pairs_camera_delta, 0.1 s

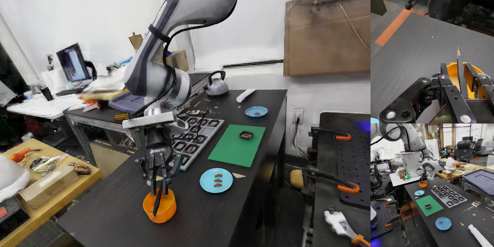R -66 172 496, 7 91 -41, -97 16 20, 28. Camera 450, -22 -86 -47

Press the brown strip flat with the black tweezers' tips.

position x=-10 y=+6 z=-3 rotation rx=-1.2 ry=+0.6 rz=+1.5 grip=+1
